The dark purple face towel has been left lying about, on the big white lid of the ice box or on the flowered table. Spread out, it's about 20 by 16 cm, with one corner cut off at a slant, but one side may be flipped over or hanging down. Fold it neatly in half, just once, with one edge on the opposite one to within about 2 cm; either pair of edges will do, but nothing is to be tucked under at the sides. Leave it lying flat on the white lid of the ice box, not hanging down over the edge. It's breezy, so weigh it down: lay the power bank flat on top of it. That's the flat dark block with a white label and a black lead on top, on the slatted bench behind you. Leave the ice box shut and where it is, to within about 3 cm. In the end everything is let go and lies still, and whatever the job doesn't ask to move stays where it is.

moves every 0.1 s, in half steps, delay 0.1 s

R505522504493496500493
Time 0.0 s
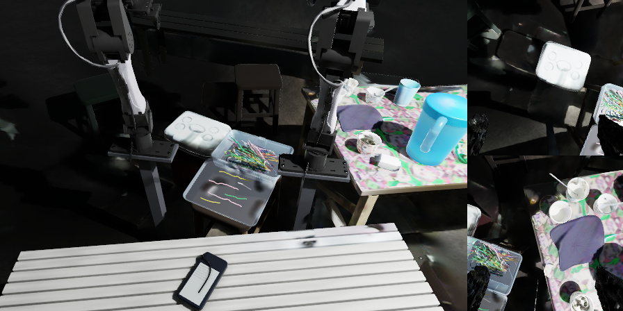C541 R582592487508588547599498486094 L426593511508589545599500484094

R508544509486490500493
R516582516474482501481
R523608523467474498485
R528630527462468497475
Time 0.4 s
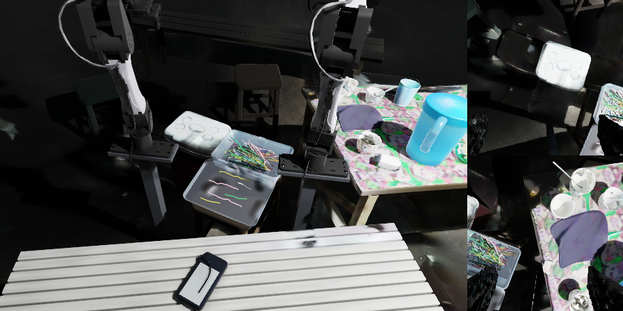C541 R583600488505592539600499491077 L426593511508589545599500484094

R532638529459464496482
R533630528462464497478
R534620525463464496486
R531600518469468494484
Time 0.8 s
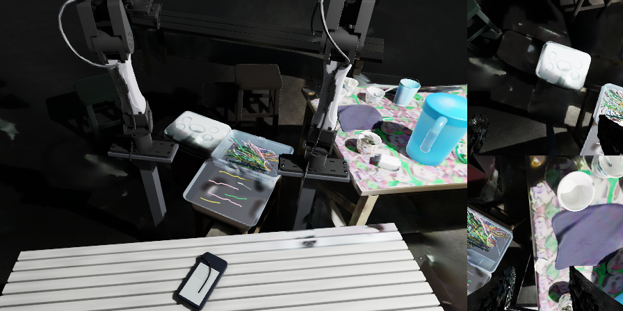C541 R586622493498599517600501508046 L426593511508589545599500484094

R527586511472472495491
R519568504478478496491
R514556500481482496495
R508536494486488497500
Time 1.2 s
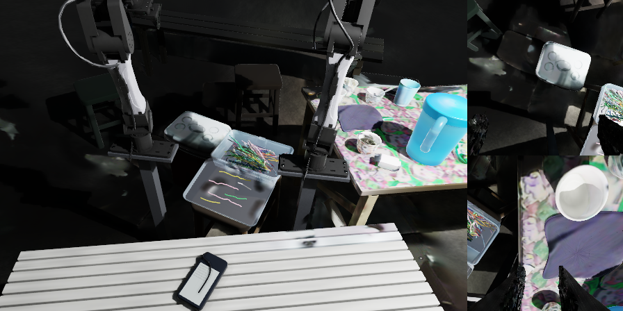C541 R590634496498600505598501519030 L426593511508589545599500484094

R503522491489492498500
R501514487490494499500
R500512486490496499500
R498512487491496501500
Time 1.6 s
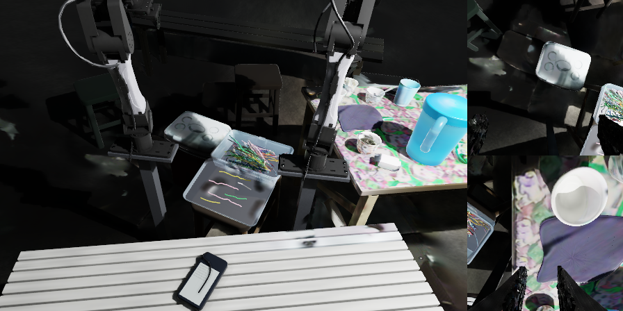C541 R591637497499600504598500522029 L426593511508589545599500484094

R498512487491496501500
R498510487491498501500
R497508488493498500500
R498504489494500502500
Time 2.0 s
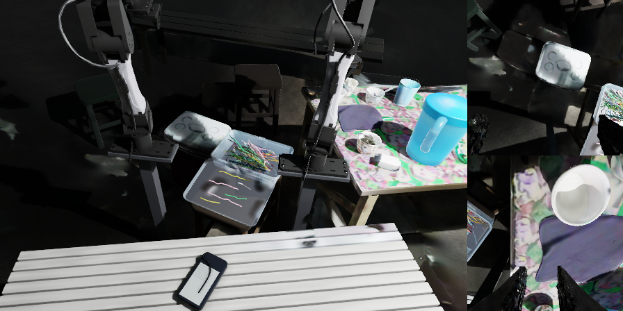C541 R591638497500600502597500523029 L426593511508589545599500484094

R496502491
R496500493
R496498493
R496498493
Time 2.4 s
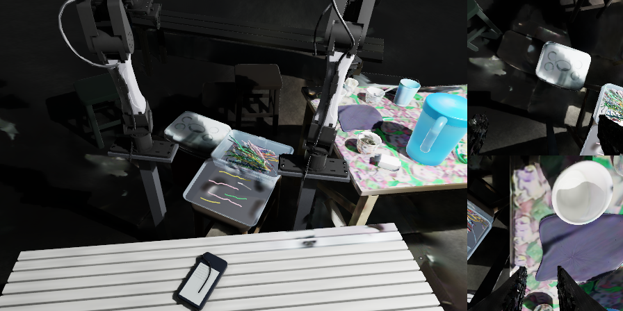C541 R591638496499600501597500524029 L426593511508589545599500484094

R497498495
hold
hold
hold
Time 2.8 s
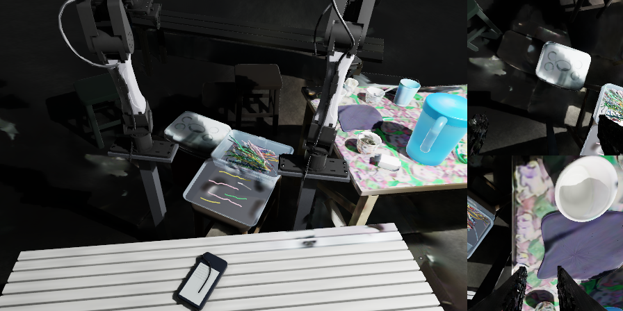C541 R591638495499600500597501524029 L426593511508589545599500484094

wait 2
R501518502
R501540502
R500574500
R504594509505502497500
R508598519509502496500
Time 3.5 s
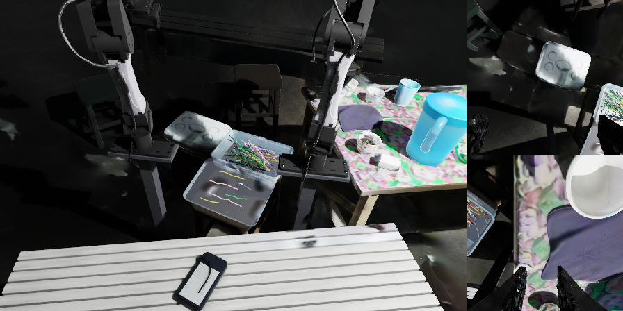C541 R590645492497600495597504523029 L426593511508589545599500484094

R512594528513502494500
R513576534517502493500
R513562534517502493500
R512544535516502494500
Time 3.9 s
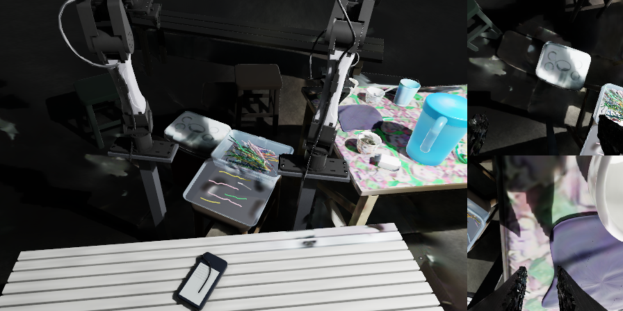C541 R589659491497600493597505523029 L426593511508589545599500484094

R511536531514502495500
R510524525511502495500
R506514520511500495500
R505508518509500496500
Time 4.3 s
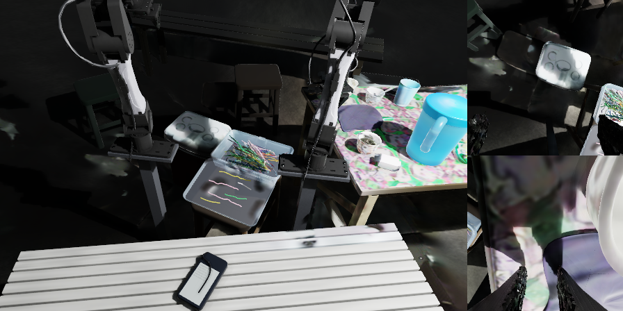C541 R590664492498600496597503523029 L426593511508589545599500484094

R505506518509502496500
R505506518509502496500
R505506518509502496500
R505504514508502497500
R505504514508500497500
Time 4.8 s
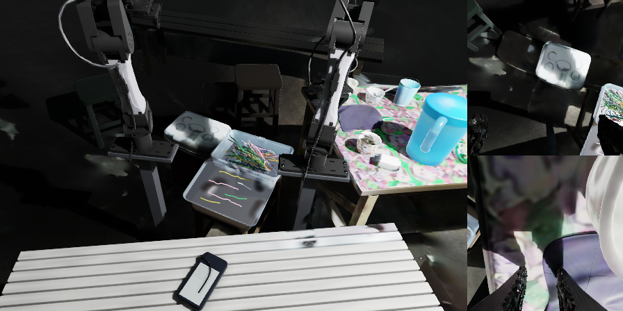C541 R590665493498600496597503523029 L426593511508589545599500484094

R505502514506500498500
R505500514506500498500
R503500512
R503500512
R503500512
R503500512
R503498512
R503498512
R503498512
R503498512
R503498512506500498472
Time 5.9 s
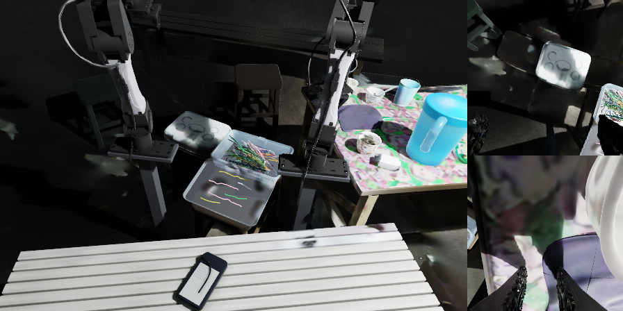C541 R590665493498600497597502523029 L426593511508589545599500484094

R503498512506500498472
R492500506502500503490
R491500504502498506492
R491500504502498506492
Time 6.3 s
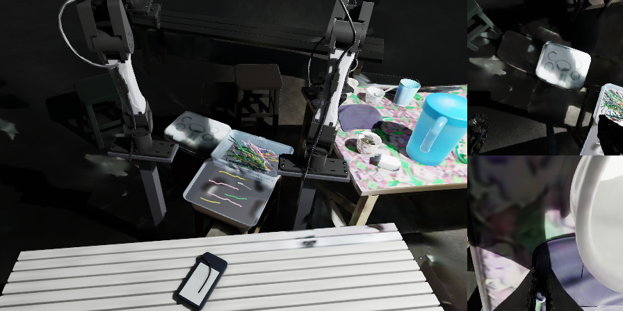C541 R592665494502600498597499522009 L426593511508589545599500484094

R492500503501498504492
R492500503
R492500503
R492500503
R494500502
R494500502
R494500502
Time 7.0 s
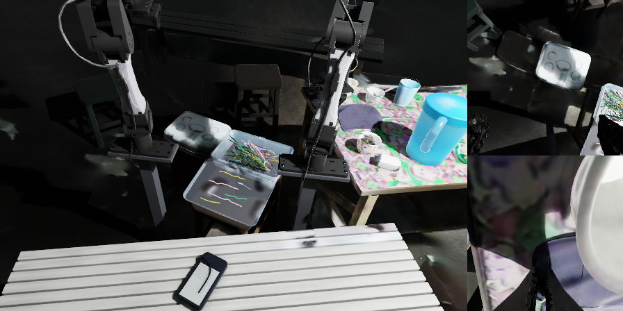C541 R592665494501600499597499522009 L426593511508589545599500484094

R496500501
R496500501
R496500501
hold
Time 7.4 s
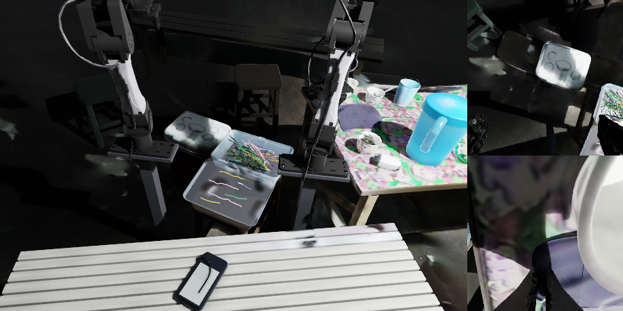C541 R591665494500600499597500522009 L426593511508589545599500484094

R499476496501500502492
R502452492503500501492
R510420486508502502493
R518390476512504499493
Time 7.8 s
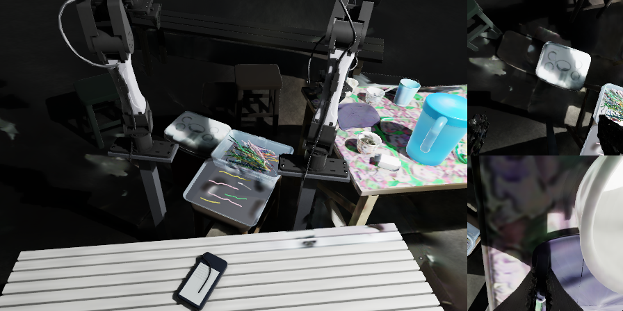C541 R590664496497600502597503523009 L426593511508589545599500484094

R533362463519508497493
R544350451525512498493
R549350440526518499493
R546356435526522499493
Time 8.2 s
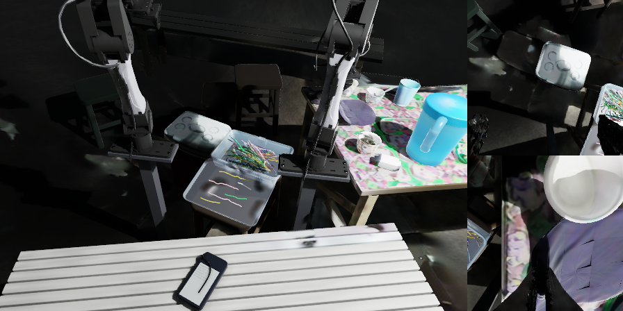C541 R593646496495598517598502521009 L426593511508589545599500484094

R543356435527530501493
R542356433529538500493
R535354438526546499493
R527354441521554498493
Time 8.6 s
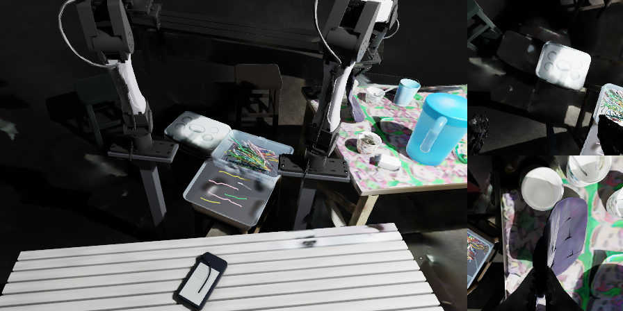C541 R601625491497593536600501507009 L426593511508589545599500484094

R516366448511550495493
R508382451503548493493
R505410451497540492493
R507432449492536488493
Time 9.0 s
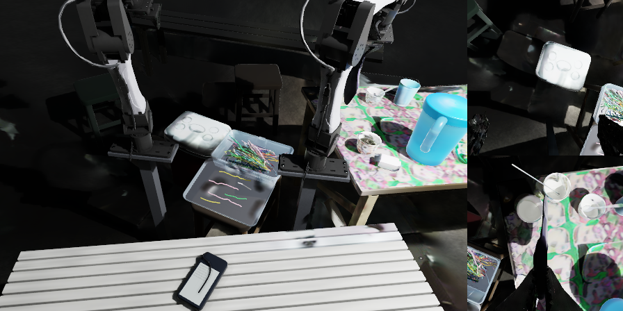C541 R604605490504588547599501490009 L426593511508589545599500484094

R507460449489530491493
R509476453489524491493
R513486455489520491493
R514486457489518488493
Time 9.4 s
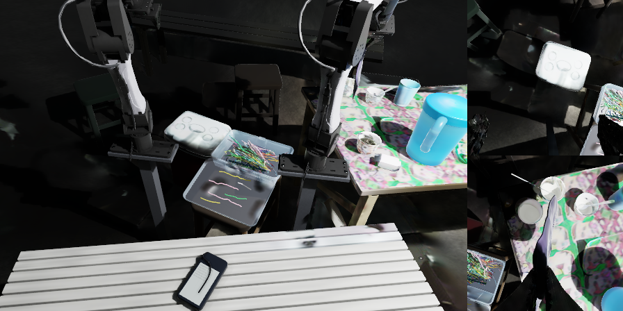C541 R603600489507588546599501483009 L426593511508589545599500484094

R516484460491518487493
R518484462491516487493
R515484466494514487493
R513484472497510488493
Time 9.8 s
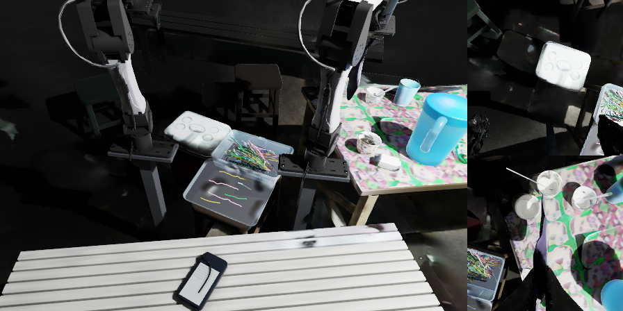C541 R603600487509590543598500479009 L426593511508589545599500484094

R509490482497506492493
R508498490498504497493
R508504497
R504504499
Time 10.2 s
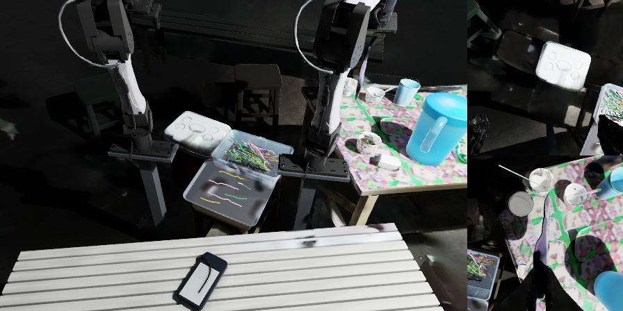C541 R604598484515589542597495477009 L426593511508589545599500484094

R504504502
R502504503
R499504503
R499504503
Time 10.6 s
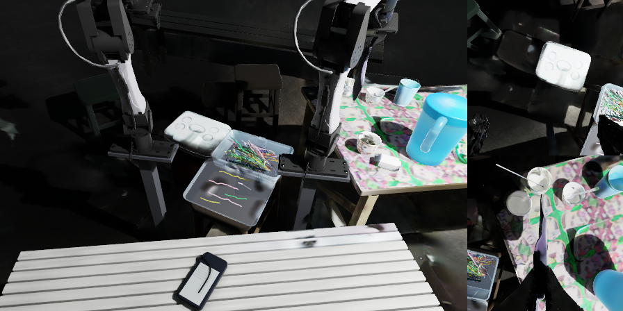C541 R604598483515590542597495476009 L426593511508589545599500484094

R499504503
R499504503
R499504503
R499504503
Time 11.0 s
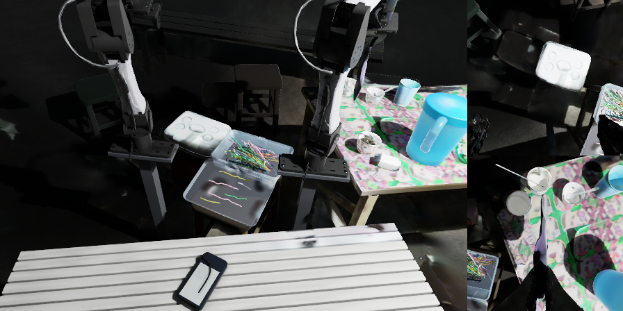C541 R604598483515590542597495476008 L426593511508589545599500484094

R499504503
R499504503
R499504503
R499504503
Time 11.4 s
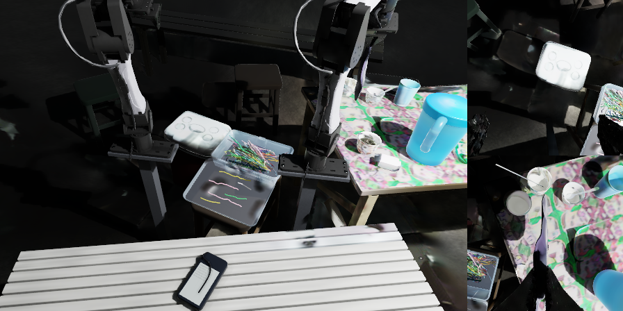C541 R604598483515590542597495476008 L426593511508589545599500484094

R499504503
hold
hold
hold
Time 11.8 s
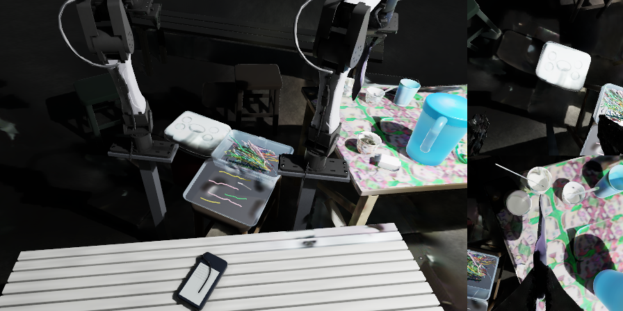C541 R604598483515590542597495476008 L426593511508589545599500484094

hold
hold
hold
hold
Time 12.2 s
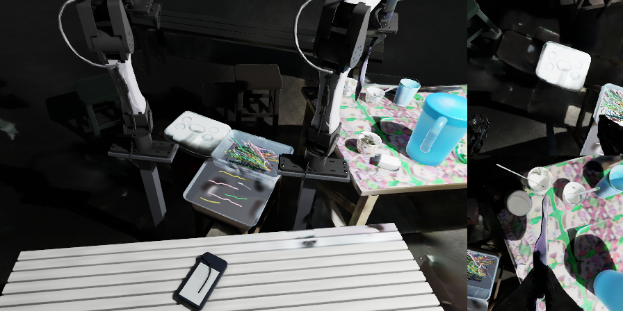C541 R604598483515590542597496476008 L426593511508589545599500484094

hold
hold
hold
hold
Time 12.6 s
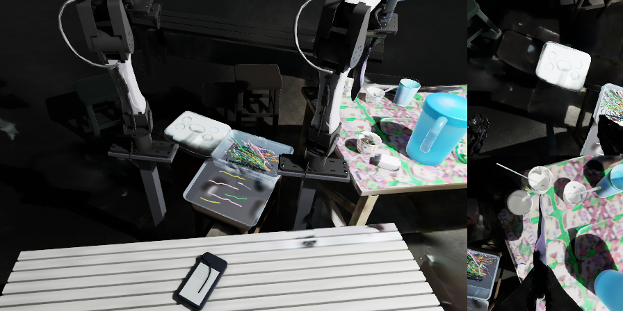C541 R604599483514590542597496476008 L426593511508589545599500484094

hold
hold
hold
hold
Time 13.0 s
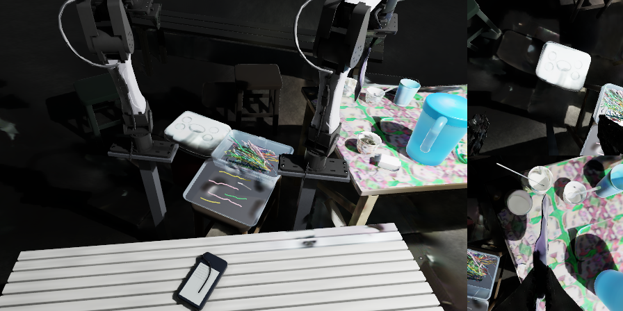C541 R604599483514590542597496476008 L426593511508589545599500484094

hold
hold
hold
hold
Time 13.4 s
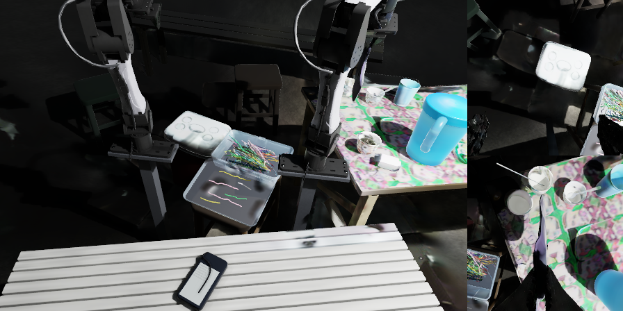C541 R604599483514590542597496476008 L426593511508589545599500484094

hold
hold
hold
hold
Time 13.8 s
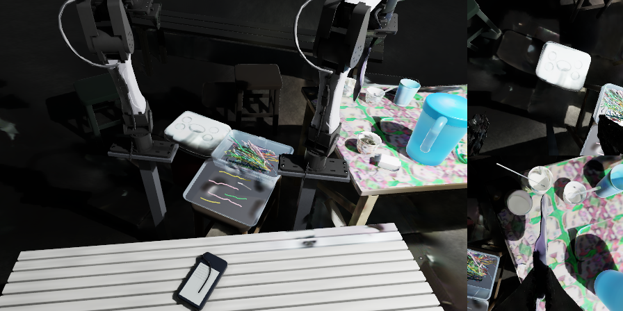C541 R604599483514590542597496476008 L426593511508589545599500484094

hold
hold
hold
hold
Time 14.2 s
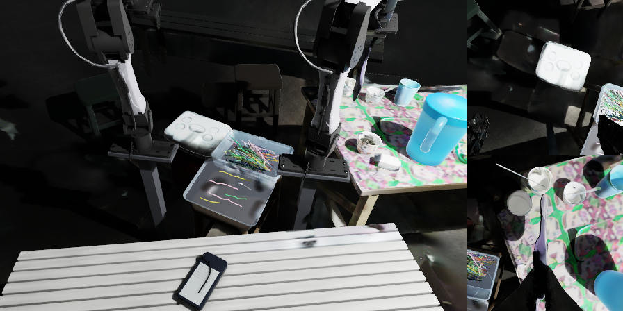C541 R604598484514590542597496476008 L426593511508589545599500484094

hold
hold
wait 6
R478502510500496500493
R456504520500492500493
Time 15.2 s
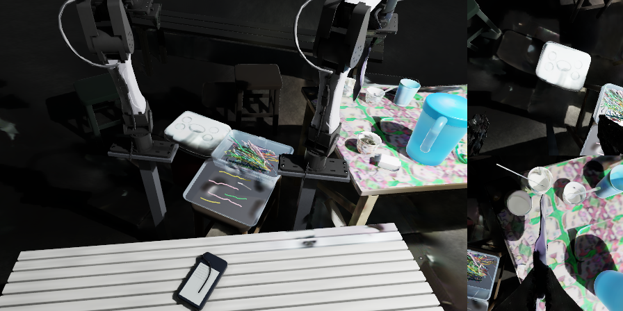C541 R604599484514590542597496476008 L426593511508589545599500484094

R419508533499486503493
R395504542501484504493
R377506549502482503493
R367506556504482502493
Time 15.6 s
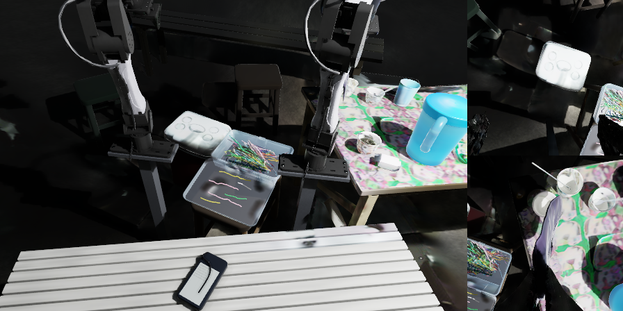C541 R589602491505591541599500490008 L426593511508589545599500484094

R367518568504482499493
R375528579506482498493
R388546595505482497493
R397560608502480496493
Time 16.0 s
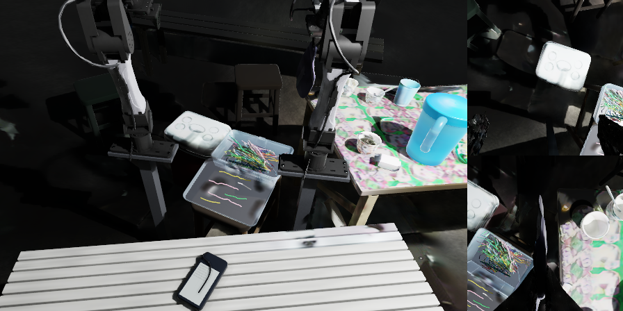C541 R564606502493591541599503510008 L426593511508589545599500484094

R401568615505478497493
R401566618509476496493
R402564619512474497493
R401564622513472498493
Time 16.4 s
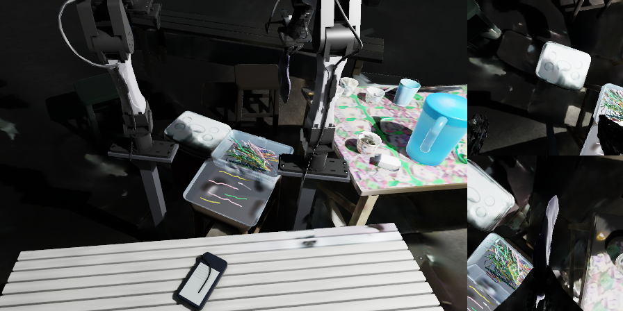C541 R545622518487593535596504526008 L426593511508589545599500484094

R403562628516470499493
R401564629516468499493
R398564624518466498493
R393566620518464498493
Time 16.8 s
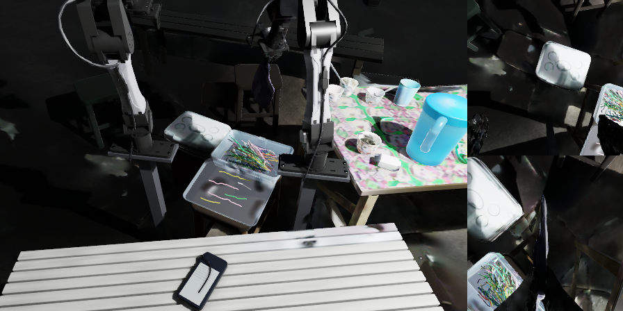C541 R530638535482593533591503541008 L426593511508589545599500484094

R395568612521464495493
R397570608523466494493
R400570601527470489493
R401570600530474487493
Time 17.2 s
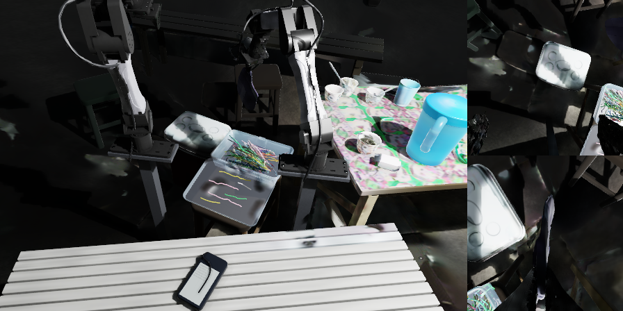C541 R513654551478591535583498556008 L426593511508589545599500484094

R401570593533478485493
R404568591537480483493
R406564578543486481493
R404558569548492482493
